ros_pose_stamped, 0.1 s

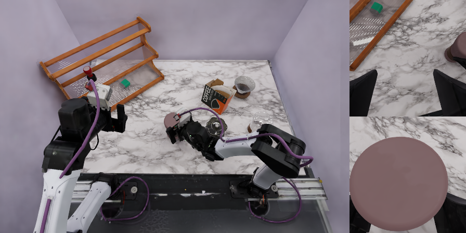R 271 37 78, 73 61 -32, 64 -77 2, 80. L 226 259 275, 86 -23 -46, -26 -97 0, 89. Camera -112 44 852, 49 -1 -87, -1 -100 0
right_pose: {position: {x: 0.2715, y: 0.0374, z: 0.0777}, orientation: {x: -0.762, y: -0.283, z: -0.550, w: 0.193}}
right_gripper: {position: 0.0797}
left_pose: {position: {x: 0.2261, y: 0.2590, z: 0.2751}, orientation: {x: 0.848, y: -0.111, z: 0.513, w: 0.067}}
left_gripper: {position: 0.0893}

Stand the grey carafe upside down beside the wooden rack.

right_pose: {position: {x: 0.2706, y: 0.0363, z: 0.0756}, orientation: {x: -0.764, y: -0.284, z: -0.546, w: 0.191}}
right_gripper: {position: 0.0388}
left_pose: {position: {x: 0.2261, y: 0.2589, z: 0.2752}, orientation: {x: 0.848, y: -0.111, z: 0.513, w: 0.068}}
